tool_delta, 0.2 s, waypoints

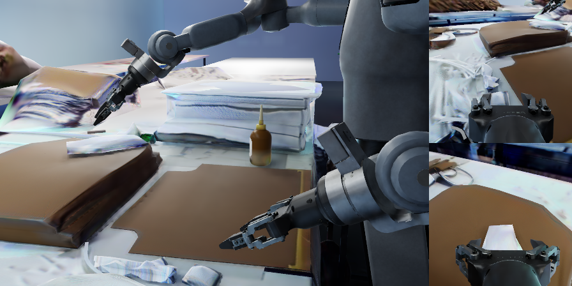R -344 237 1161, -69 70 -17, -24 0 97, 103. L 30 312 604, -71 53 46, 54 0 84, 65. Camera 398, 0 25 97, 100 1 0

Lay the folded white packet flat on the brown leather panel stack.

R493496472501500500501 L500500500500500500501
